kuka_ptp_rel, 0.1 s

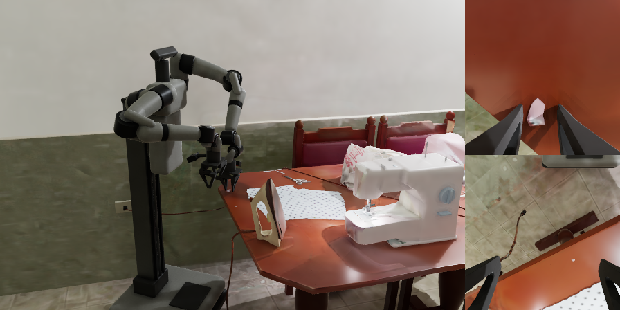R joints -19 80 -28 -140 -34 -47 -78, 294 -184 122, -2 0 -100, 0 100 0, 89. L joints -79 6 -113 -89 -114 -44 5, 296 -1 12, 1 0 -100, 100 -2 1, 32. Camera 905 -1661 818, -32 88 -34, 94 34 0

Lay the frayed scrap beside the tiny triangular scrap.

L: GRIP(23.1)
